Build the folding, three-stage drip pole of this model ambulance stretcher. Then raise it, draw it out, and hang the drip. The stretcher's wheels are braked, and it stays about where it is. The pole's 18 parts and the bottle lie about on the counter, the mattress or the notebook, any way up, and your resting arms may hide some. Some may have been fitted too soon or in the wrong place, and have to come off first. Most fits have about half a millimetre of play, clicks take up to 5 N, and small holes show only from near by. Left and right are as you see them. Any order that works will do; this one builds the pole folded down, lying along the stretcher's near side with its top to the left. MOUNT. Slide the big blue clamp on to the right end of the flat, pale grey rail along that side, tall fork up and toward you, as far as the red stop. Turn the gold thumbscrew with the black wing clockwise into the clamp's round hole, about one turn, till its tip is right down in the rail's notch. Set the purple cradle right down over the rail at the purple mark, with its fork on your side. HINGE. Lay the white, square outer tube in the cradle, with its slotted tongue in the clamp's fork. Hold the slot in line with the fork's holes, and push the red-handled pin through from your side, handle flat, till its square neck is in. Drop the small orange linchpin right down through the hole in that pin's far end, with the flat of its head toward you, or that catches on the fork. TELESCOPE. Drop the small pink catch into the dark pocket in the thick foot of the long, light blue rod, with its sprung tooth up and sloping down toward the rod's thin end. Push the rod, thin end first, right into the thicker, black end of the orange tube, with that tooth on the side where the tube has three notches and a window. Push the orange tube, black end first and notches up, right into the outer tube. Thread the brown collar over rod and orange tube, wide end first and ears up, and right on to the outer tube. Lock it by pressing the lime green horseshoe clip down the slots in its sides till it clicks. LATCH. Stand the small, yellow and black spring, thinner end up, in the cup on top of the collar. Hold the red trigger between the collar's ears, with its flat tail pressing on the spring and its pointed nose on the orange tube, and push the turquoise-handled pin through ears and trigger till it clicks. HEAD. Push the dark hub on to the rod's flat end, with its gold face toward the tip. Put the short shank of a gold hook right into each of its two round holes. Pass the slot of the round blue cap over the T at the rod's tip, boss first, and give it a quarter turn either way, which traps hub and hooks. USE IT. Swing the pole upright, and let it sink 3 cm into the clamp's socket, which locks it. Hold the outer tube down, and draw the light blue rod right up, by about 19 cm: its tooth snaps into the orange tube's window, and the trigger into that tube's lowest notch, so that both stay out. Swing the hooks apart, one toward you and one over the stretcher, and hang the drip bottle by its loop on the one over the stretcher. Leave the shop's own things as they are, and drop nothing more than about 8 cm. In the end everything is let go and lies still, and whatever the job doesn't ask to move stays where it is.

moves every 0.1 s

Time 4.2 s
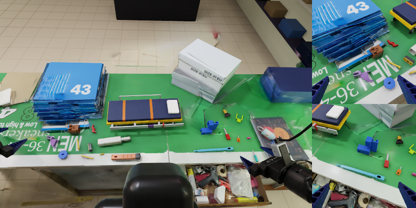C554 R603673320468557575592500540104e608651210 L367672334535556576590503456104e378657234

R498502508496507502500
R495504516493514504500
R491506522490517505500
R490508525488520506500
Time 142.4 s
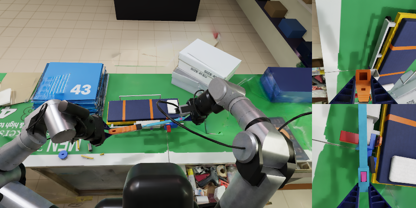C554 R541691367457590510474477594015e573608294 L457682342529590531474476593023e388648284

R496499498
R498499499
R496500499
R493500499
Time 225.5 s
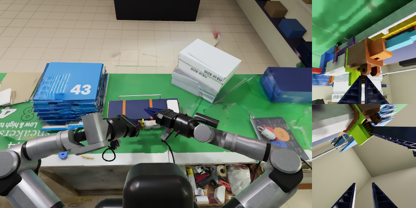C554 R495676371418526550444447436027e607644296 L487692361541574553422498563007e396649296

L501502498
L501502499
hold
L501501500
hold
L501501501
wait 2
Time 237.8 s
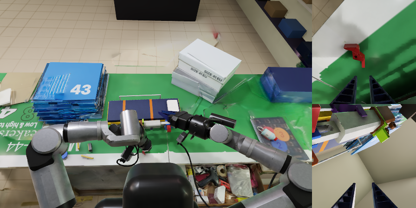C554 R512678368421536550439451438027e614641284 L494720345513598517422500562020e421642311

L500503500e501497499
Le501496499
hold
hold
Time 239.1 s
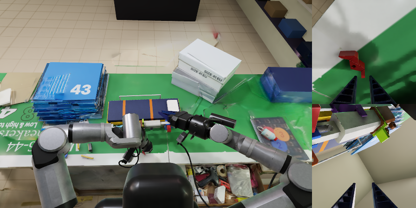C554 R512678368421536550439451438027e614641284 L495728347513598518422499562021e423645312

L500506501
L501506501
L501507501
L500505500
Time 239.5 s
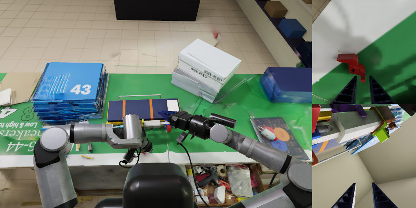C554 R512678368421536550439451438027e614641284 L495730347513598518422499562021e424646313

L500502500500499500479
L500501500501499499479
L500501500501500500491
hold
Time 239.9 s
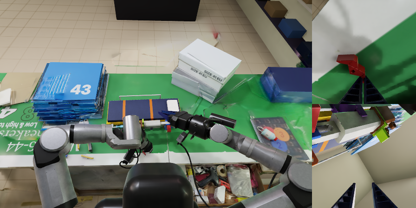C554 R512678368421536550439451438027e614641284 L495730347514597519421499561005e423646313

hold
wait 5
L493491499
L485482499
L492482502500501499496
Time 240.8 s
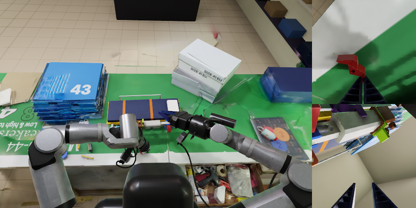C554 R512678368421536550439451438027e614641284 L491727347512598518421499561005e421644312

L503488502499501499496
L511500502499501500496
L516507502499501500496
L511511501
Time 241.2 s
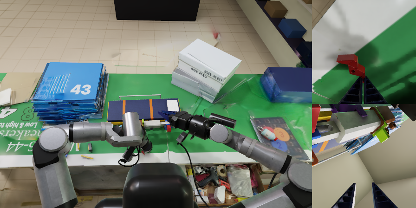C554 R512678368421536550439451438027e614641284 L495728346512598515422500563005e424645313

L504510502
L501505502
L502500501
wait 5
L501500501500500499514
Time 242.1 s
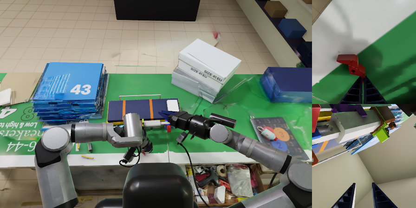C554 R512678368421536550439451438027e614641284 L495731347512598515422500563006e424646313

L501500501500500500508
hold
hold
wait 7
L498489498
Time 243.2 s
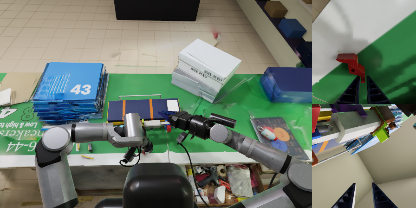C554 R512678368421536550439451438027e614641284 L495730347512598515422500562013e424645313

L497478496
L497470496
L497469495
L498474496
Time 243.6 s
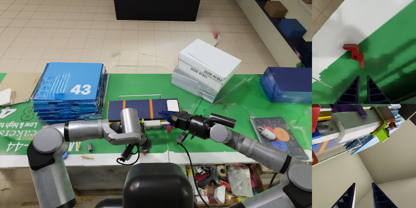C554 R512678368421536550439451438027e614641284 L494719345512598515422500562013e422641311

L499480497
L499490498
L500497500
L501507500501500499508
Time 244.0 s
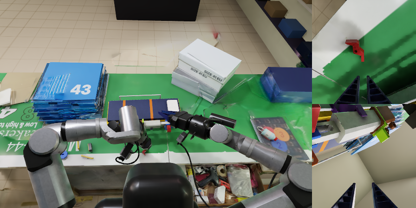C554 R512678368421536550439451438027e614641284 L494715345513598516422500562014e422639310

L501513501501500499508
L500516499500500500506
L501515500
L501509499
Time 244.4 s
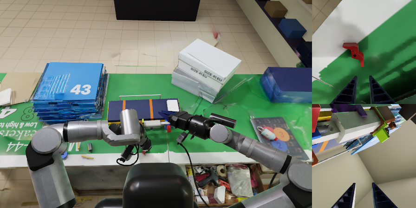C554 R512678368421536550439451438027e614641284 L494720346513598517422500562020e422641311

L500504499
hold
hold
L502509501501500499500
L502515501
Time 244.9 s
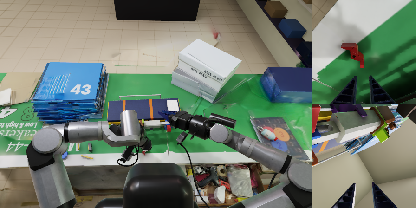C554 R512678368421536550439451438027e614641284 L494723346514597518422500562020e422642311

L501516499
L502512500
L501507500
L501506501
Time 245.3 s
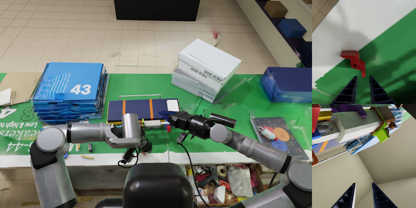C554 R512678368421536550439451438027e614641284 L495727346514598517422500563020e422644312

L501506502
L501507501
L500506501
L500506501
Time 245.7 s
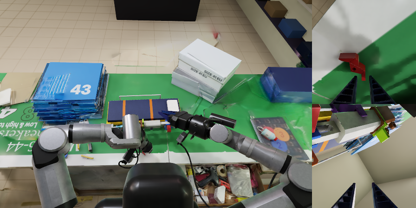C554 R512678368421536550439451438027e614641284 L495729346514598517422500563020e423645312

L501506502
L501505501
L500502501500500500480
L500501500500500500480
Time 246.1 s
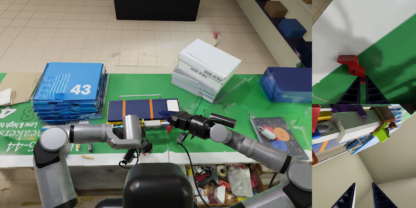C554 R512678368421536550439451438027e614641284 L495731347513598517422500563007e423646313

L500500500500500500491
hold
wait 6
L493492500
L486483500
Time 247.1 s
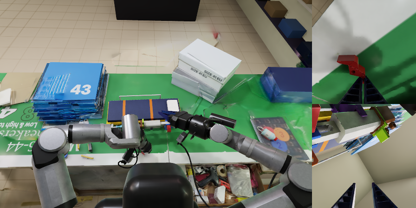C554 R512678368421536550439451438027e614641284 L493729347513598517422500562005e422645312

L491485501
L500492500
L508502499498500501496
L513508500
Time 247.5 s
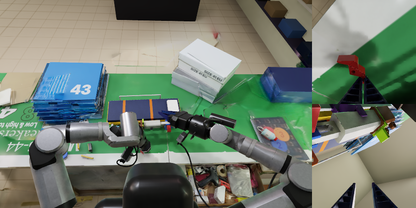C554 R512678368421536550439451438027e614641284 L494727347513598516422500562005e422644312

L509510501
L502511501
L499507501
L500503500
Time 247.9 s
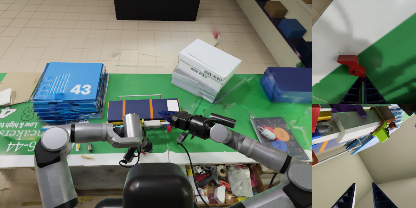C554 R512678368421536550439451438027e614641284 L495731347513598516422500562005e424646313

hold
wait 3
L500500500499500500514
L500500500499500500508
L500500500500500500505
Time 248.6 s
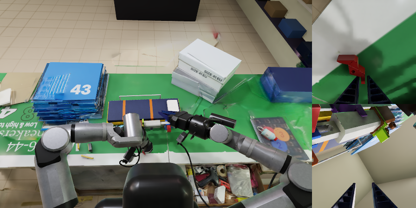C554 R512678368421536550439451438027e614641284 L495731347513598515422501562014e424646313

hold
hold
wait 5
R508498491506498495500 L498488498
R515497482511495490500 L497476496
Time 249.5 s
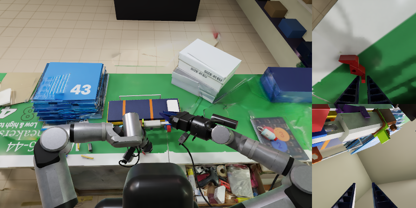C554 R515677366422537550438458434027e616641281 L495728346512598515422501562013e423645312

R518496475514493488500 L497467497
R518497473516492488500 L496465496
R514499477512493492500 L491469495
R509500483508495495500 L486474494502501499500
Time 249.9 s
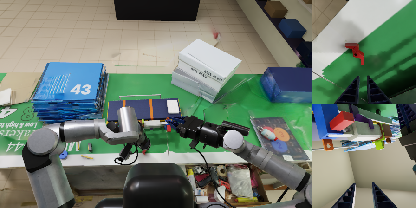C554 R521676357422538550441482421027e619639269 L491715344513598515422501562013e419639308

R506501485508496496500 L472476488502504500500
R506501485509496496500 L461475483502505501500
R506502485509496495500 L452477491503506501500
R506502486511495495500 L448480499503507500500
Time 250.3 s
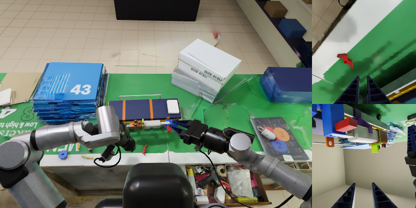C554 R524676351422537551444496417027e620638263 L477706339513598517427498568013e406635299

R505502486512494494500 L450488513502505499500
R504502487514493493500 L453494523502505498500
R503504486519491489500 L462499528502503498500
R503505485524489485500 L470501528502502498500
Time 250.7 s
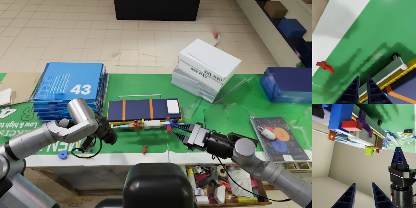C554 R526678345421536551457528414027e621641258 L457703348517597519434496575013e395637289

R500507484526486485500 L481502522
R498507485526483486500 L485502517501500499500
R497508487526481488500e504514505 L493501509
R498508489526479489500e503512510 L497501503e501495498
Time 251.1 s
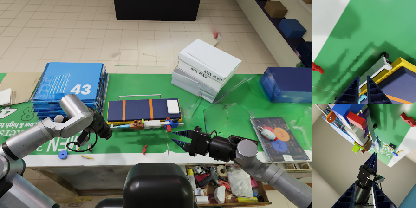C554 R525681339416533543489567426027e622645257 L453704353518596520435496576013e394639289

R497508490526478490500 Le502493498
R496508491525478491500
R495510492525477492500
R494510494525477492500
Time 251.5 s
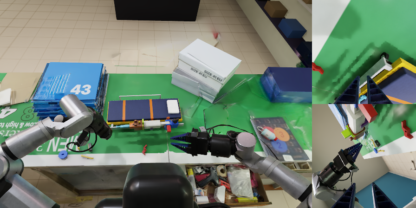C554 R524684335409531528516587453027e622648265 L453704353518596520435496576013e394637289

R492511494529473491500e501543530
R489513493533468490500e497555539
R486514494533465491500e490556549
R486512496530466492500e482543552
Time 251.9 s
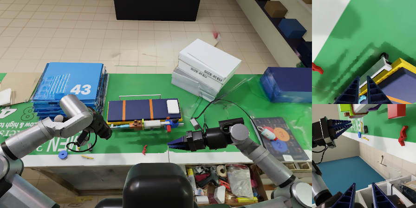C554 R520690331407536502536593503027e620664278 L452704353518596520435496576013e394637288

R489508499525471495500
R491507500523473496500
R491508500522473496500
R492507500523473496500
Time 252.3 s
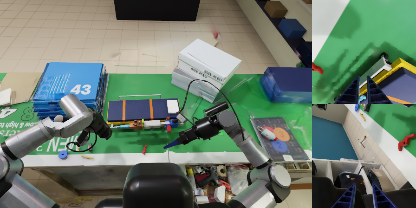C554 R517694330414545478531582549027e610672295 L452704353518596520435496576013e394637288

R493507500523473496500 Le502494499
R493507500522473495500 Le502494499
R493508500523473495500
R493508500523473495500
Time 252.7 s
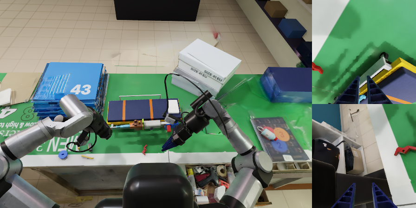C554 R514698330429561465509557581027e598671308 L452704354518596520435496576013e395636288

R492510500523473493500
R490511501523472493500
R487513503522472492500
R485516504521473492500e472479516
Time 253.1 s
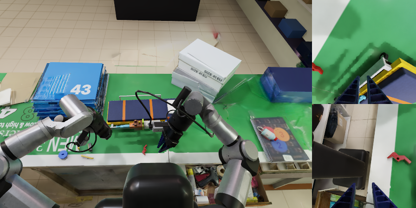C554 R510703331451579463476528593027e585667316 L452704353518596520435496576013e395636288

R483519505522472491500e472477514
R483522507523473489500
R477524508523473489500
R474525510522474488500
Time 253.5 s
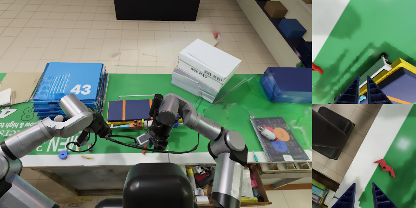C554 R502713335476595479444504583027e572661321 L452704353518596520435496576013e395636288

R477522510518476488500e460482507
R481518511515479488500e463479504
R488513512512486490500
R490509508508489492500
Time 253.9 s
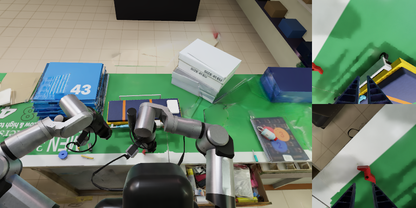C554 R494720339495600494424500565027e558655323 L452704353518596520435496576013e395636288

R496504505504495496500
Re497494499
R502500502e501494499
R502499501
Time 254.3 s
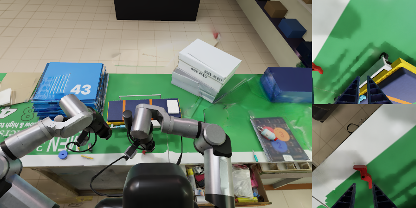C554 R494720340497600497422500562027e556654323 L452704353518596520435496576013e395636288

R501500500
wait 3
R500504501
R500507500
R500509500
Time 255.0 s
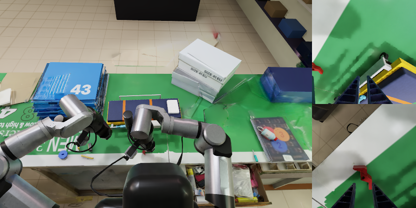C554 R494722340497600497422500563026e556654323 L452704353518596520435496576013e395636288

R500509500e498496500
R500508499500500499500e498494499
R502506501
R500506500
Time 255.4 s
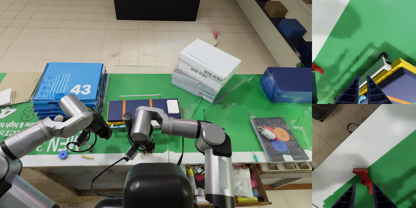C554 R494725340498600497422500563026e556653323 L452704353518596520435496576013e395636288

R500506500
R500505499
R500505499
R499505499
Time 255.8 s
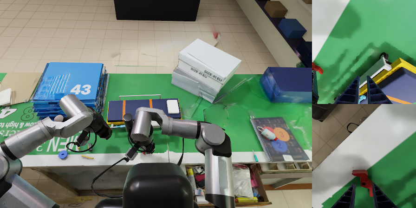C554 R494726340498600497422500563026e556654323 L452704353518596520435496576013e395636288

R499506499e497497500
R499506499e497497500
R501505500
R501504500
